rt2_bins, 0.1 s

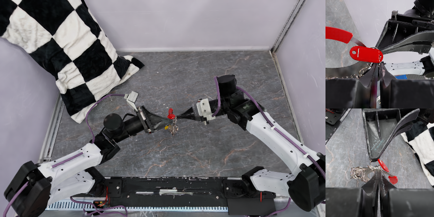R 200 -28 256, -15 96 -23, 86 24 45, 1. L 190 15 247, 47 -88 4, -36 -14 92, 2. Camera -164 9 963, 49 3 -87, 1 -100 -3

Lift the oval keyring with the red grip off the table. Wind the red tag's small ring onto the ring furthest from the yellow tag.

0 128 128 128 128 128 128 255 128 128 128 128 128 128 255
